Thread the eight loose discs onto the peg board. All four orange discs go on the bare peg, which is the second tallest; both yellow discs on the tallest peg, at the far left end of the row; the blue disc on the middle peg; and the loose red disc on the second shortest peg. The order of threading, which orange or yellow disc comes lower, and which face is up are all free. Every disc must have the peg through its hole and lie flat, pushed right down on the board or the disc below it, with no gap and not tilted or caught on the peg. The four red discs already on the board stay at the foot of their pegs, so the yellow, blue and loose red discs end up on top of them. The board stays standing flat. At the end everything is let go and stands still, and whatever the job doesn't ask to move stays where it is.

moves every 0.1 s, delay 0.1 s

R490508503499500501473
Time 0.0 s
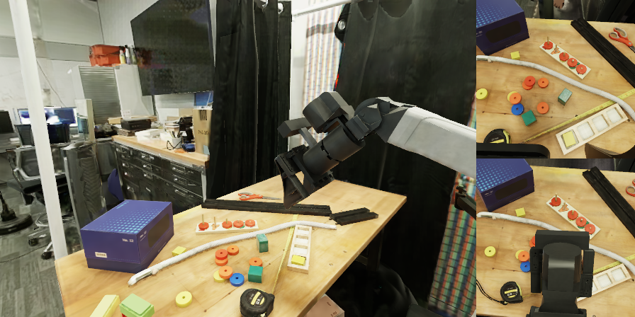C515 R531559376449568553571498570074

R480517507498499502473
R470526511498499501484
R464537512496499499506
R460542513496499498500
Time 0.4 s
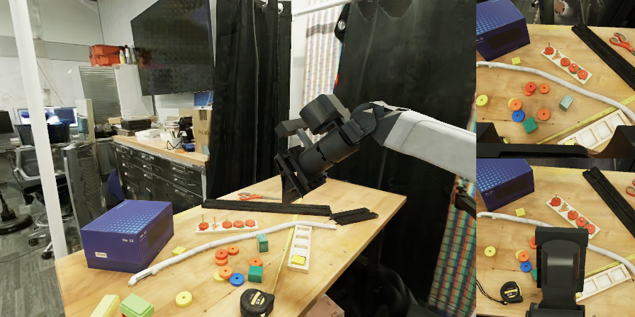C515 R525562379447566553571500571048

R460542514497500498500
R462540515
R463537516
R464538516499501498500
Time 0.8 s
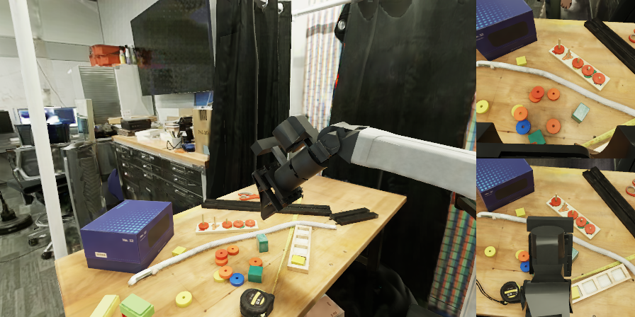C515 R513572382446567551569501572046

R464539516
R465541515499501498500
R465540513
R467537512499501498500
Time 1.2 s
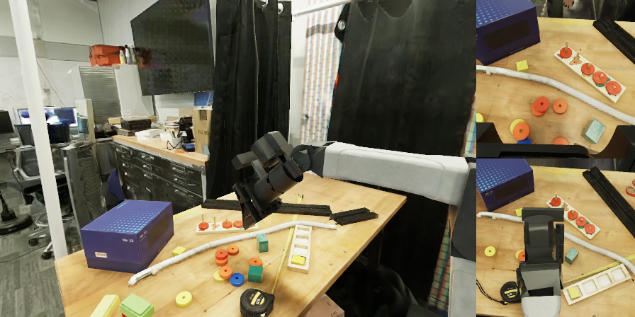C515 R502581387446567550569501573046

R471535511
R476530510
R483520508
R485512507
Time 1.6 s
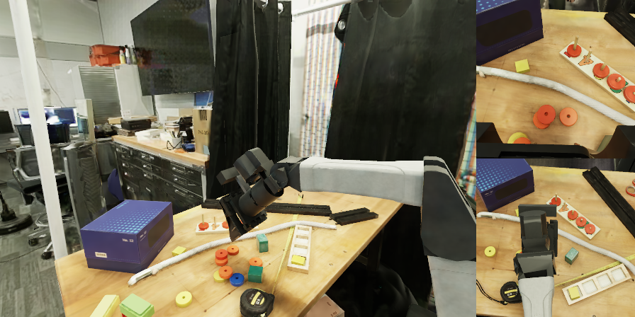C515 R495590389448570549568500573046

R486509506
R486511506
R487515505
R489517504
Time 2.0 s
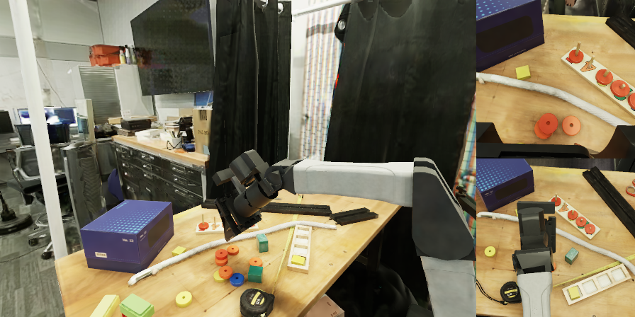C515 R492590391446568550569501573046

R490516503
R490515503499500498500
R490513503
R493512503
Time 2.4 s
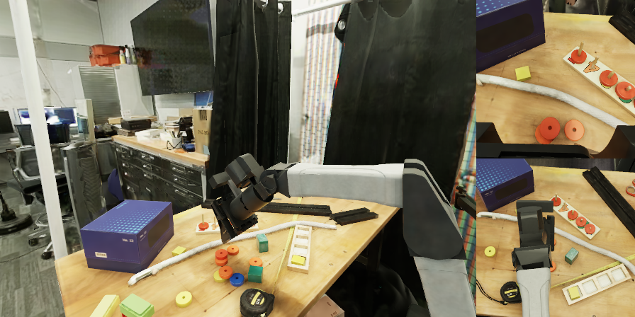C515 R490592392446568550569501573046

R495511501
R496511500
R496511500
R497511500
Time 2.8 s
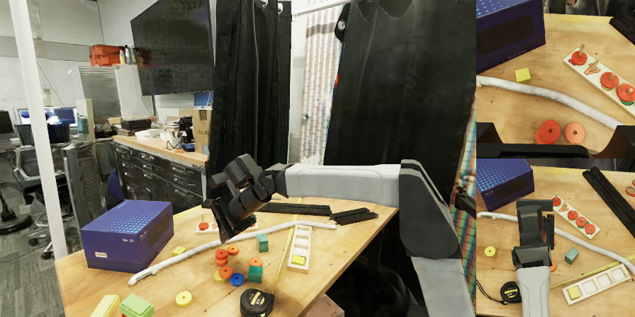C515 R489593392446568550568501573046

R497510500
R499507500
R500503500
hold
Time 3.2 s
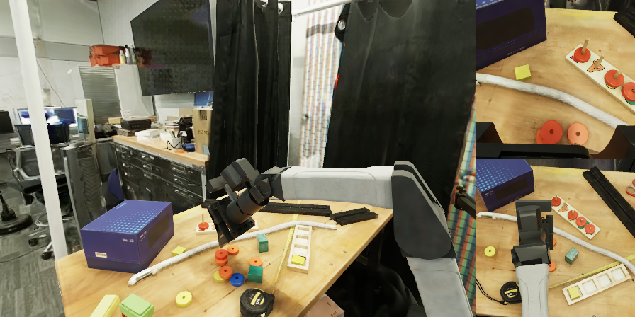C515 R488596392447570549568500573046

hold
hold
R494505502500498500500
R489511504500497500500
R488512504500496500500
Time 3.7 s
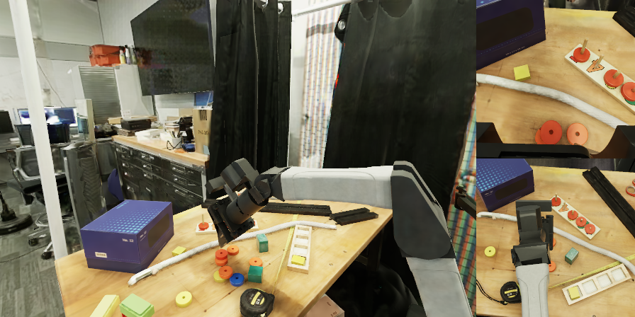C515 R487596393447569549569500573046

R489515502500496500500
R491514500500496500500
R492511500500495501500
R493513500500495500500
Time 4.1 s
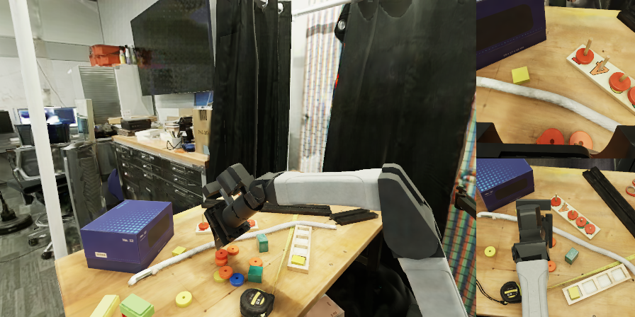C515 R485599394447569550568500573046

R496514499499496499500
R499518497499496498500
R500519496498497498500
R501521496498497498500
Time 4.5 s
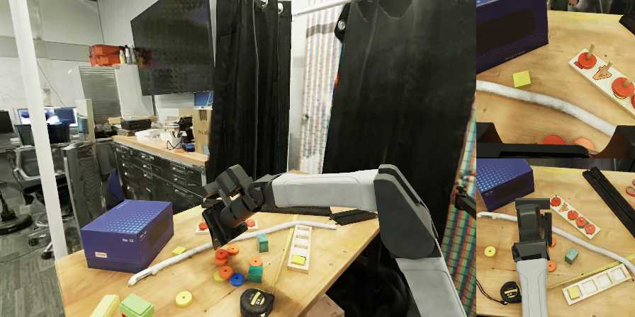C515 R483600395446567550567500574046

R501521496498497498500
R501519496498497498500
R502516495498497498500
R502514495498497498500
